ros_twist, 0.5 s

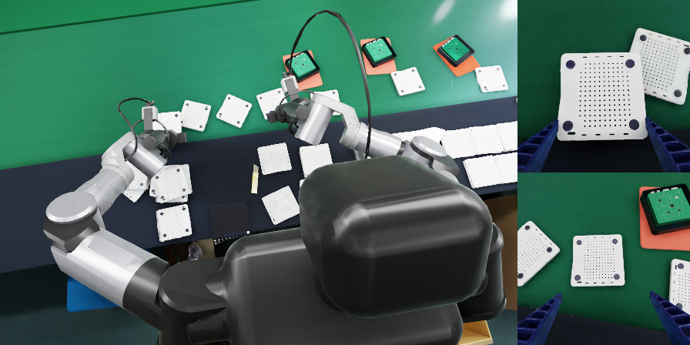R 515 -71 90, 60 11 -79, 17 -98 -1, 103. L 501 352 44, 57 -5 -82, -7 -100 1, 100. Camera 74 106 1022, 24 -5 -97, -17 -99 1

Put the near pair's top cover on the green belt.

right_twist: {linear: {x: 0.000, y: 0.000, z: 0.000}, angular: {x: 0.00, y: 0.00, z: 0.00}}
right_gripper: {position: 0.103}
left_twist: {linear: {x: 0.059, y: 0.058, z: -0.035}, angular: {x: 0.00, y: 0.00, z: 0.35}}
left_gripper: {position: 0.089}
